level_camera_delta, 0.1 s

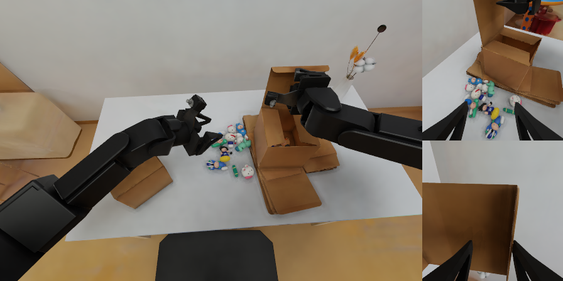R 233 363 398, -1 26 97, -3 -97 26, 48. L 4 427 280, 77 47 43, 50 -3 -87, 59. Base. Camera 672, 0 87 50, 100 0 0

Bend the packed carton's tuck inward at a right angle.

R503505494489501500518 L500500500500500500501 B500500500
